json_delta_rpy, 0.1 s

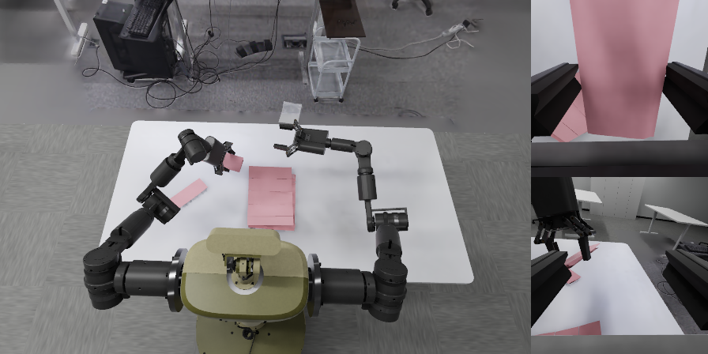R 592 -81 333, 25 95 -20, 96 -22 19, 76. L 538 115 205, 26 -32 -91, 90 -27 35, 66. Camera -142 -41 1379, 46 0 -89, 4 -100 2

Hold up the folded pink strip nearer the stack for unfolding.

{"right": {"position": {"x": -8.7, "y": 16.6, "z": -22.3}, "rotation": {"roll": -1.6, "pitch": -2.5, "yaw": -0.8}, "grip": 1.00}, "left": {"grip": 0.82}}
